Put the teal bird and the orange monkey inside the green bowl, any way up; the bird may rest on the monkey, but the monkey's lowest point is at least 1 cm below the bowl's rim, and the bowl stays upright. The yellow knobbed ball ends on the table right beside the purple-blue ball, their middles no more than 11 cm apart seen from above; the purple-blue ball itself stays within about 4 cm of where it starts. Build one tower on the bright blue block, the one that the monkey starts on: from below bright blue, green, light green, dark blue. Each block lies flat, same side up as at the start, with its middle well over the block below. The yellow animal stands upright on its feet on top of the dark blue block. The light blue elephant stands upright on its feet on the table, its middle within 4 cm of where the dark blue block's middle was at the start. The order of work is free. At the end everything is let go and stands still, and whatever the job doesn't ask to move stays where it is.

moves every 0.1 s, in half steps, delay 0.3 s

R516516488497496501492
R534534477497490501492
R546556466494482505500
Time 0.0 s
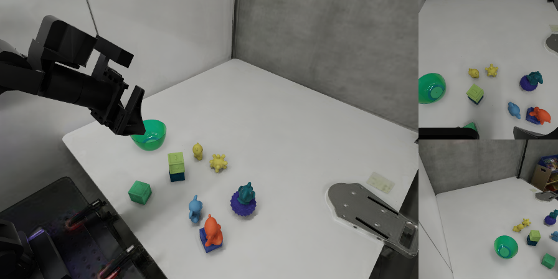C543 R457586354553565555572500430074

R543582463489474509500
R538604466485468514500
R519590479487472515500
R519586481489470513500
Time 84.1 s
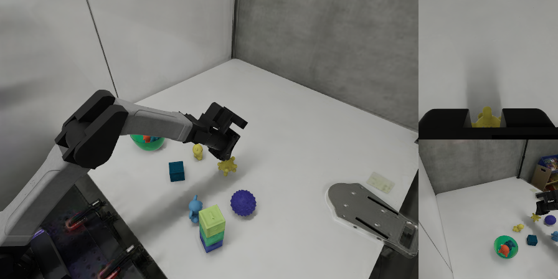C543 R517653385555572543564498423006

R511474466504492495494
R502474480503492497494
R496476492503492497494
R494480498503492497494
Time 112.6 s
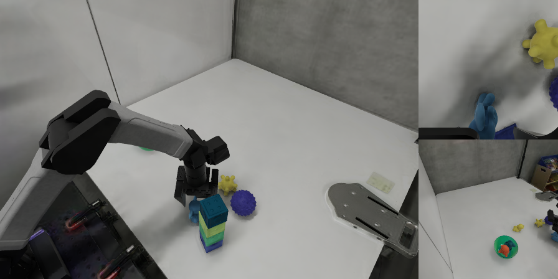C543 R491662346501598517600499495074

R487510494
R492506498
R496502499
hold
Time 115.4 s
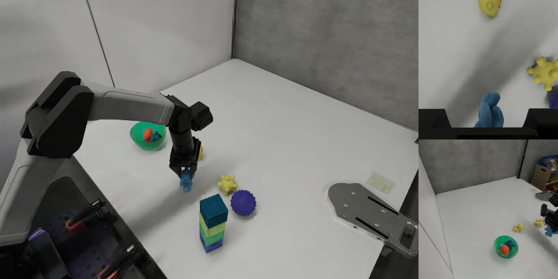C543 R480648366503598519599499489029

R481500559503512499490
R486502552503510499490
R491508543501510498490
R491510543501510498490
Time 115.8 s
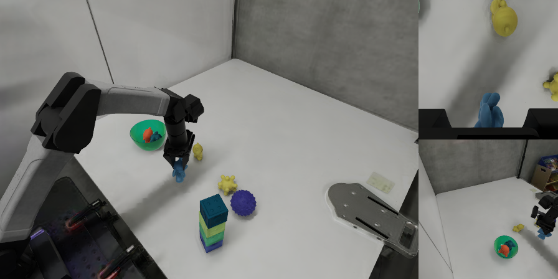C543 R473650377502598517599501484029

R487512540500508500490
R489508536
R495506528
R498508518
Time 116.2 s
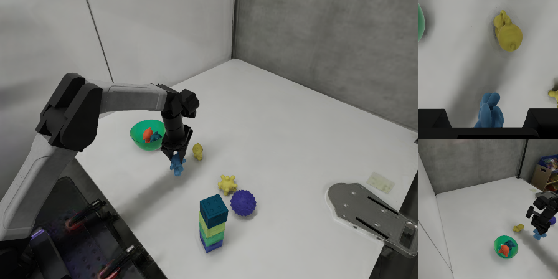C543 R471651383503598517598500480029

R498512514
R498516514500502500490
R495518517
R496520520500502500490
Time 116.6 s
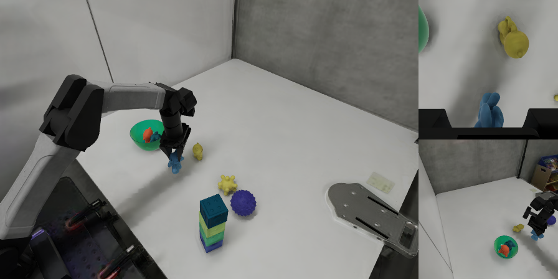C543 R470652386503599517598501478029

R498512518
R503506516
R507502513
R507502513
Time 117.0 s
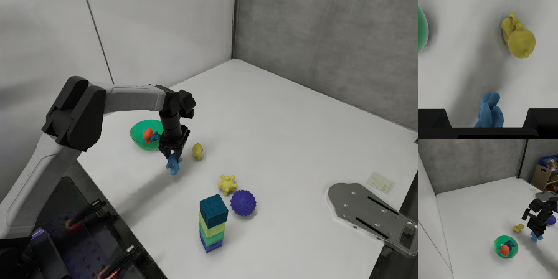C543 R468655386502599515597501477029

R507502513
R507502513
R505502510
R502502507
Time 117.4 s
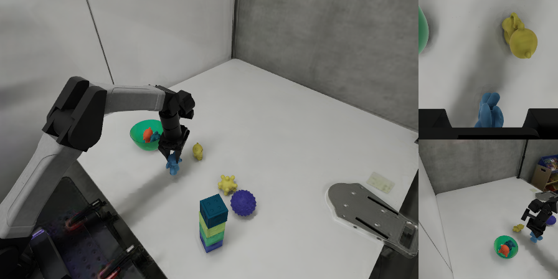C543 R468655387502599516597501477029

hold
hold
hold
hold
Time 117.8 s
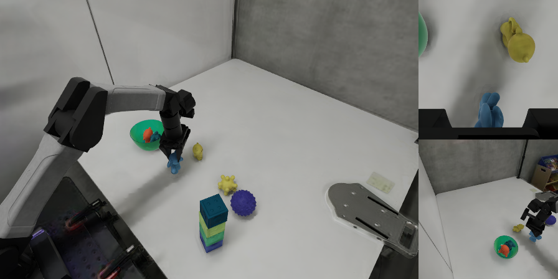C543 R469655388503599516597501477029

hold
R501512503
R503524505
R501530504
R499530502
R499518502
R501514503
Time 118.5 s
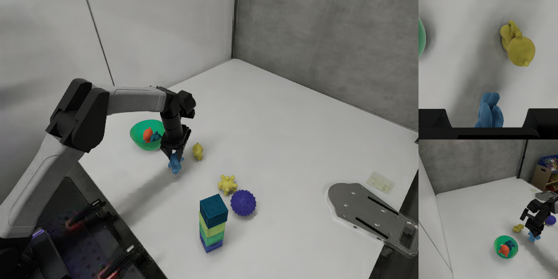C543 R469658389504598517597500477029

R501512503
R499514502
R498518499
R497516497
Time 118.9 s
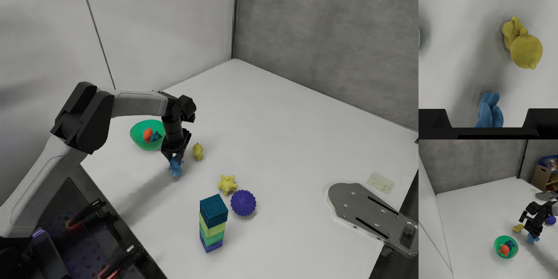C543 R469661389504598517597500477029

R495512494
R497506495
R497504497
R495504494
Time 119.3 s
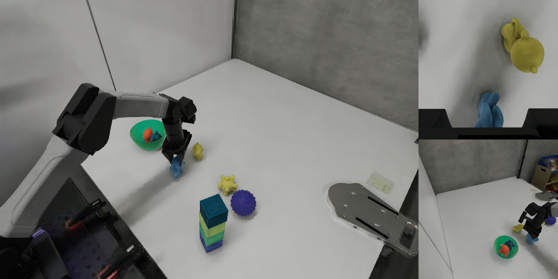C543 R470664390504598517597500477029

R495504494
R495502494
R495502494
R497502495
R497502495
R497504495
R497502495
R497504497
R497502497
R497502497
R497502497
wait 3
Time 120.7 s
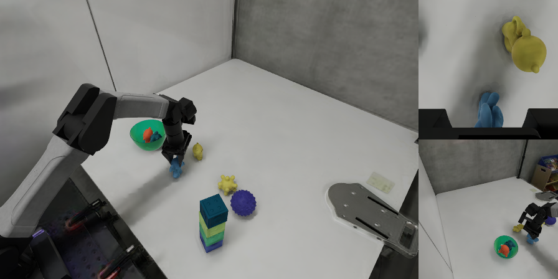C543 R469664389503599517597501477029

hold
R500498500500498500540
R500500500498498499540
R500498500500498500540
R502498501500498500519
hold
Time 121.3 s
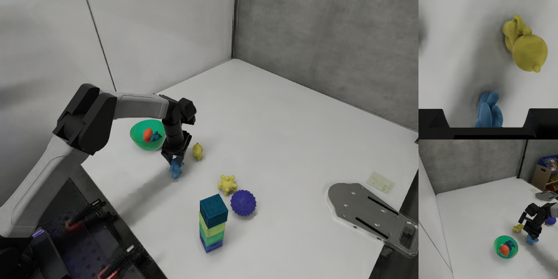C543 R469664389503599516597501477053

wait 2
R510458507506500495500
R517418512511500491500
R517392507513500492500
R519366506516502488500
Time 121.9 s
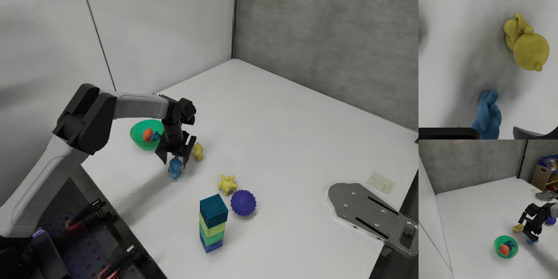C543 R468664389503599515597501477073

R535372524528506486500
R547394536536512484500
R554430542542516486500
R553454538543520490500
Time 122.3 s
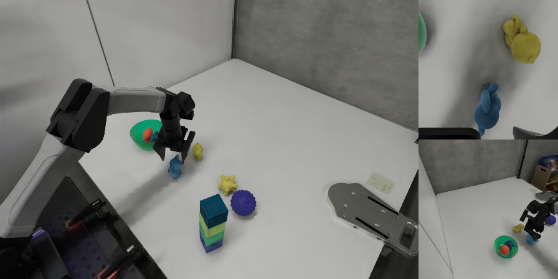C543 R469652389505598519597499477073

R549464537542522492500
R546462542544522493500
R542468545545520491500
R537472541540518492500
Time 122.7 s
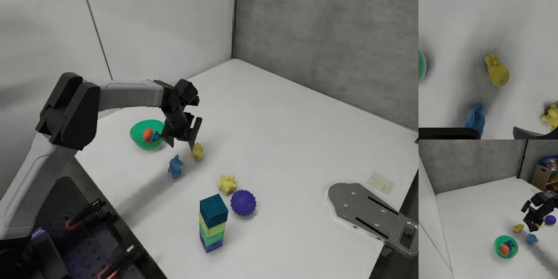C543 R479649397517591538595494470073

R526472525530516497500
R514482509520512502500
R510490503513508504500
R509494499509506505500
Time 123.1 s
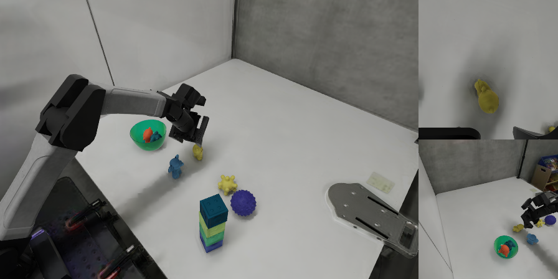C543 R484651405527581552592494462073

R509498499507506504500
R509504497507506504500
R508510496505504506500
R506518494504504508500
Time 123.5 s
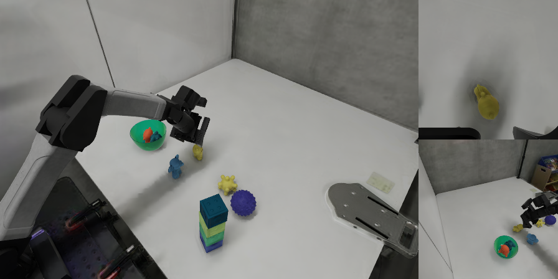C543 R485652406528580554591496460073

R505526491502504507500
R504526493502504507500
R504520493502504507500
R504514493502504507500
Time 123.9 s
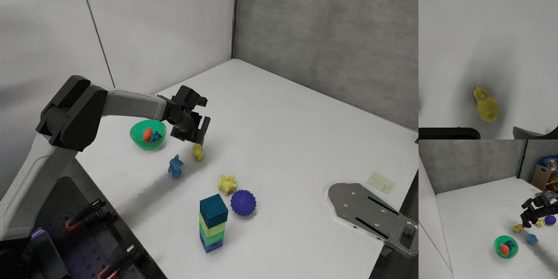C543 R485652406528579555591496459073

R506510494503504505500
R506508494505504506500
R506508494505504506500
R504508493503504505500
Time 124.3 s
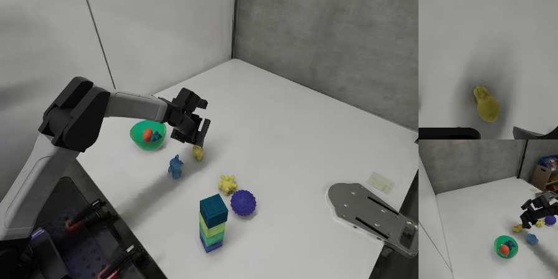C543 R485654406528579554591496459073

R500510494
R497508497
R494506498
R496502499
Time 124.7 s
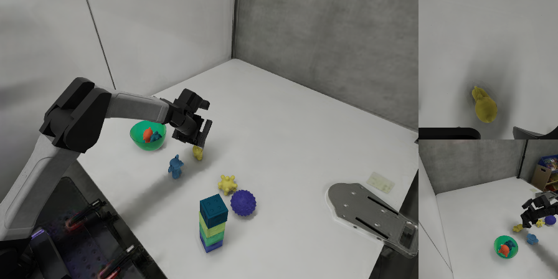C543 R486654406528579555590498457073

hold
hold
R501496503
R501496503
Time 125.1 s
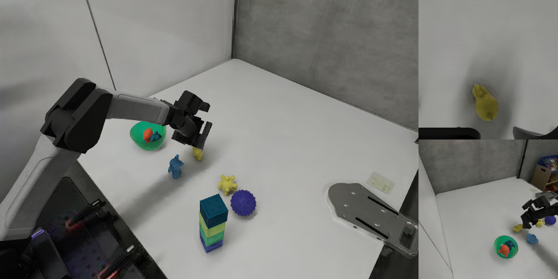C543 R486655405527579555590499457073

hold
R501496503
hold
hold
hold
R501496503
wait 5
R507516513
R512534523
R512532521
R511536518
R512528521501498498500
R513522525
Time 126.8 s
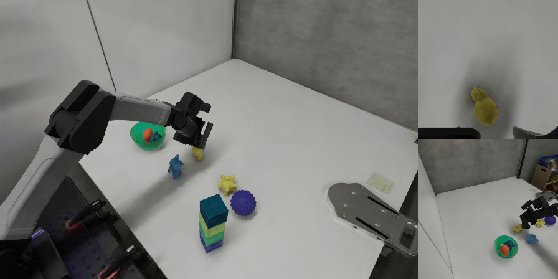C543 R487659407527580554590499457073

R510522522
R507516519
R505514518
R505512518
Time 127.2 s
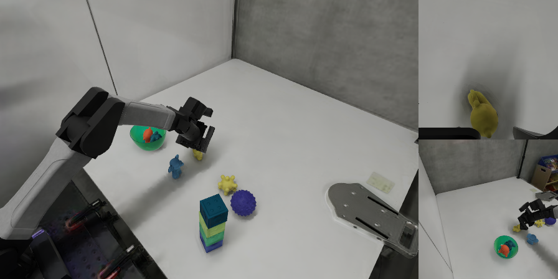C543 R489664409527580554590499457073

R503512518
R501514517
R501516517
R500510515
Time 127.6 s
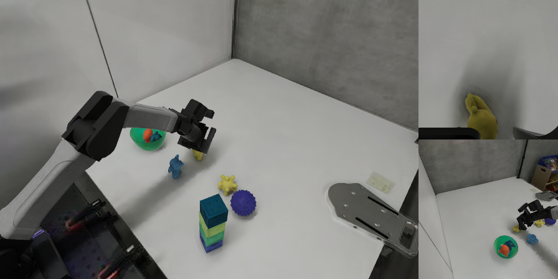C543 R490666410527579555590499457073

R496506511
R495502509
R497500510
R495500509
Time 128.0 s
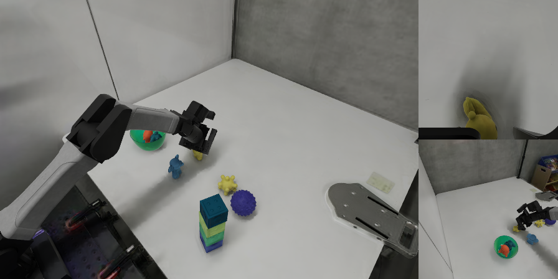C543 R490668411527579555590499457073

R494500511
R495502509
R496502505
hold
hold
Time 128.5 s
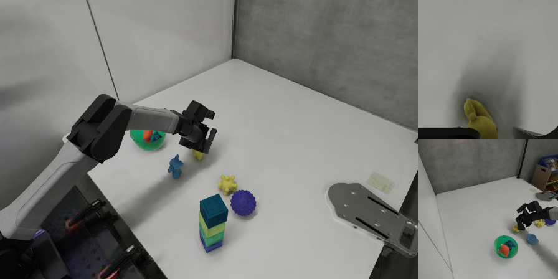C543 R490668412527579555591499457073

hold
hold
R501500498500500500460
R503500499500500500460
R501500498500500500460
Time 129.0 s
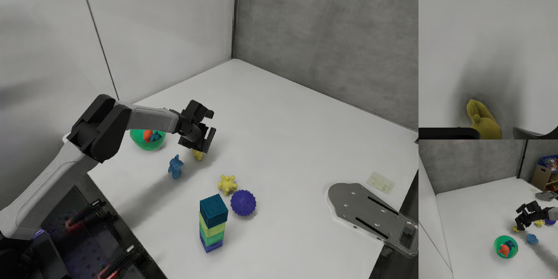C543 R490668412526579555591499458073

R503500499500500500464
R503500499500500500468
R501500498500500500468
R501500498500500500468
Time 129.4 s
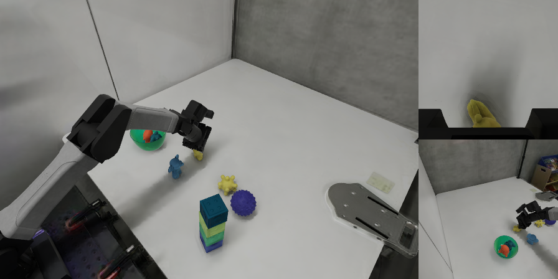C543 R490668412526579555591499458033

R508452507506500495490
R517404514511502491490
R515366499511506491490
R515332486511510491490
R517344493514510490490
R522348465514516490490
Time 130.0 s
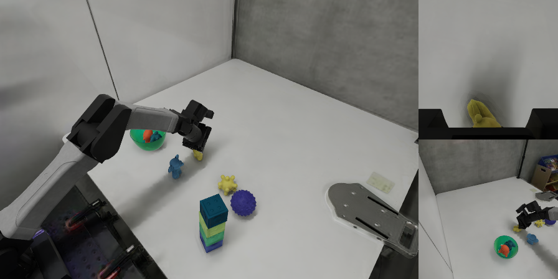C543 R489667412526580554591500458033

R516370423508522496490
R517382386503528499490
R525376374503532497490
R524374371506532494490
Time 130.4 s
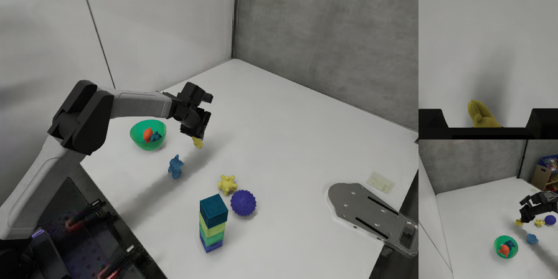C543 R489647409529577557589499455033

R520376372506530494490
R513394385506526494490
R509414398506522495490
R504428407505520497490
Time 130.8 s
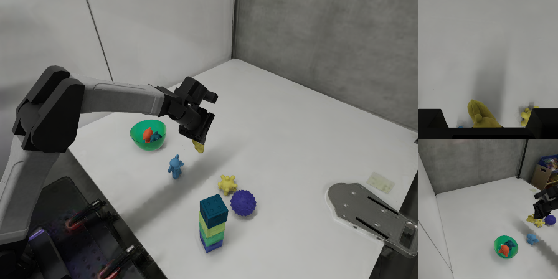C543 R492633389537577551582498443033

R499446430503516499490
R499446430503516497490
R499442424503516497490
R499434410503518497490
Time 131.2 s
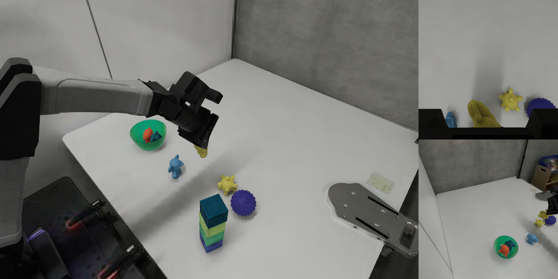C543 R495624375542577548576498435033

R502438427506516494490
R502438427506514494490
R497444424504514495490
R496444413503514497490
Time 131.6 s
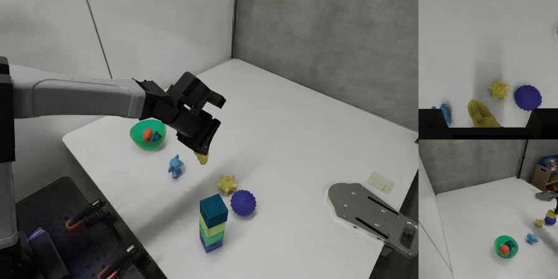C543 R496618364546577544571498430033

R496450427504512495490
R495448429504510495490
R492450426504510495490
R492448413503512497490
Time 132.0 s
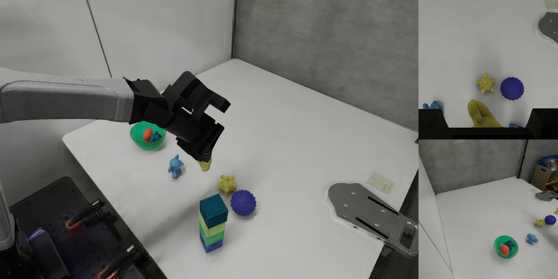C543 R498613353550577540565498424033

R493454431504510495490
R491454434504508495490
R491456430504508495490
R489454421503508497490
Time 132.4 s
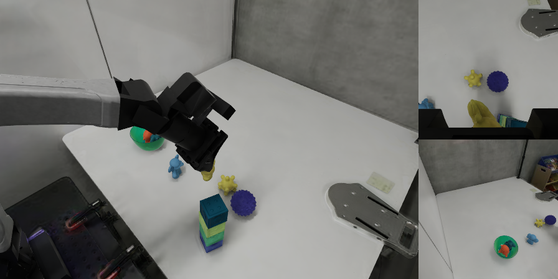C543 R499608341553577536559497419033

R491458441504506495490
R493464450504504493490
R495468456504502493490
R491470455504502493490
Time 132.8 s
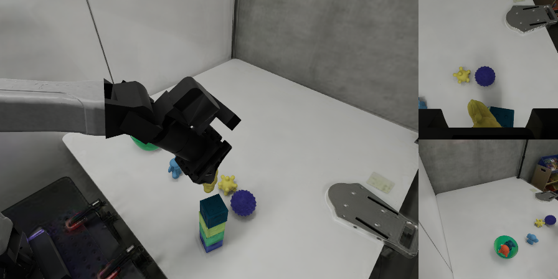C543 R500605329554578532554497416033

R490472459502502494490
R489484476
R487494489503498499490
R487500496504498501490
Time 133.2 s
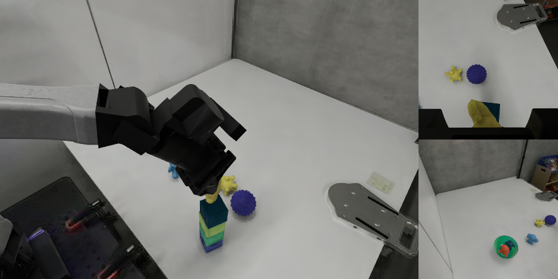C543 R501604323556577531551497414033

R487504496
R489510494501498503490
R489516494501500504490
R491518495500500506490
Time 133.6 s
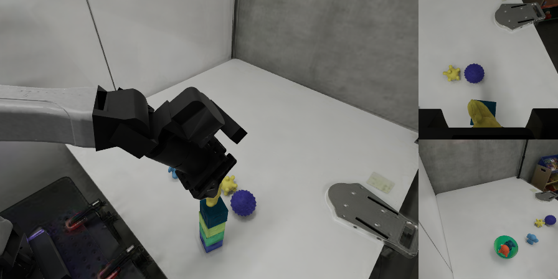C543 R501604323555577531552497414033

R491518495500500506490
R491516495
R491506495
R491502495
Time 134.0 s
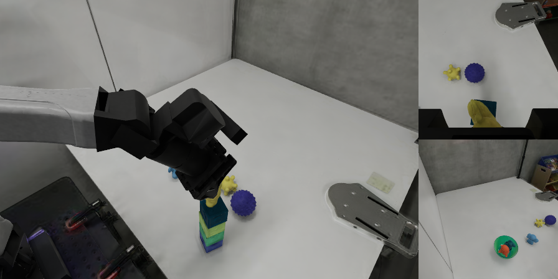C543 R501605323554579531552498415033

R491504495
R491502495
R491504495
R491502495
R492500498
R496494499
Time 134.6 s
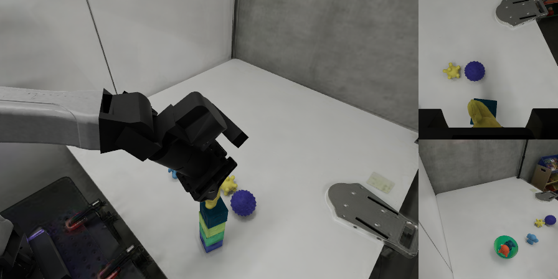C543 R501606322553579530552498414033

R498492499
R500490500
R500490500
R500490500
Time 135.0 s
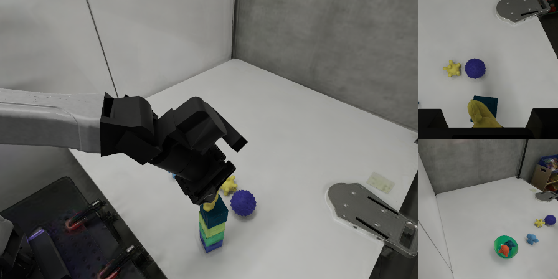C543 R500608322552580531552499415033

R500492500
R500494500
hold
hold
hold
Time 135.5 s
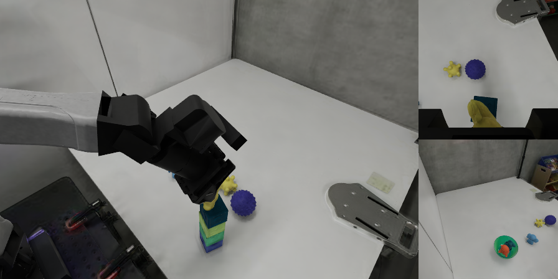C543 R500606322553579531552499415033

R506514502
R510526501502498501490
R514532502
R512536502
R511536504
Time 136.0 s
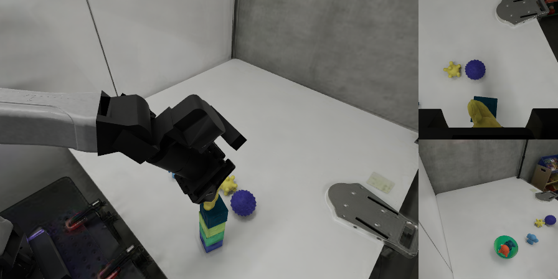C543 R500607322553578531552499415033

R508542502
R506546502498498506490
R504552501498498508490
R504552501498498508490
